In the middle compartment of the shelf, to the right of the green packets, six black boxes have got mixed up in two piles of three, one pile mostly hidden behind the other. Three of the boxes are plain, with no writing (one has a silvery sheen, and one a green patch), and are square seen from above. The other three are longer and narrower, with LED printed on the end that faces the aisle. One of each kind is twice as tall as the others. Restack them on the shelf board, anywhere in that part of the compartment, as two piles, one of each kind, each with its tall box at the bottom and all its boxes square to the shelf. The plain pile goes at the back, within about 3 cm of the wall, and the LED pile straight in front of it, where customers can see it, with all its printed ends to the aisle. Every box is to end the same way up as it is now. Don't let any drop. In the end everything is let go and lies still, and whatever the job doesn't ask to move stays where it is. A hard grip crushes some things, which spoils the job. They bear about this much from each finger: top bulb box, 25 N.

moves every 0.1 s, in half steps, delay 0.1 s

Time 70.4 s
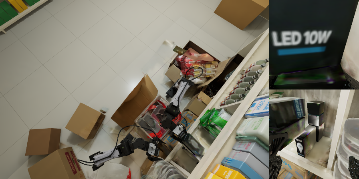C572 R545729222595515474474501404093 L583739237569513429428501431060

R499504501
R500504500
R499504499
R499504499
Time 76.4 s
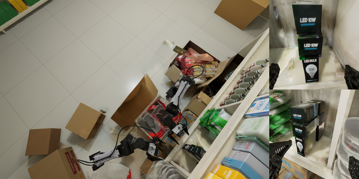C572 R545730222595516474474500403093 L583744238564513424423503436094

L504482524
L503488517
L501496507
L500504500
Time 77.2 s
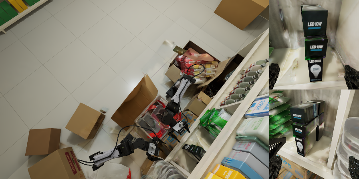C572 R545730222595516474474500403093 L584741242564513425424503435094

L497502497
L497502497
hold
hold
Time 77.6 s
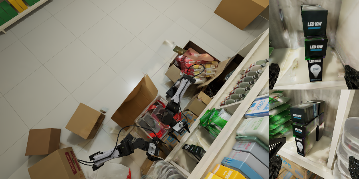C572 R545730222595516474474500403093 L584741242564513425424503435094

hold
hold
hold
hold
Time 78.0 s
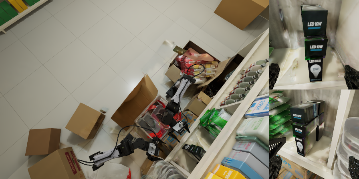C572 R545730222595516474474500403093 L583741242564513425424503435094

hold
hold
hold
hold
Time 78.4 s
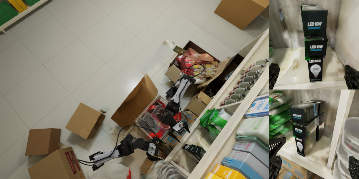C572 R545730222595516474474500403093 L583741242564513425424503435094

done
